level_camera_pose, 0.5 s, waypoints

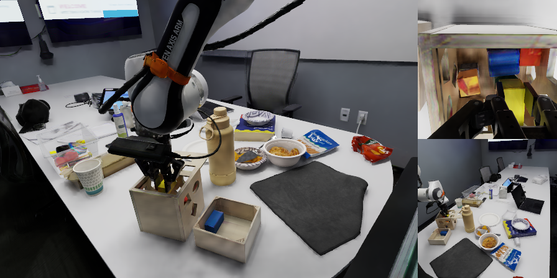R -161 382 544, -6 100 3, -94 -6 34, 28. Camera 495, -4 42 91, 100 9 0
R460596386494600503406494534028

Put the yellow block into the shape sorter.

R461598387489599504407488534000
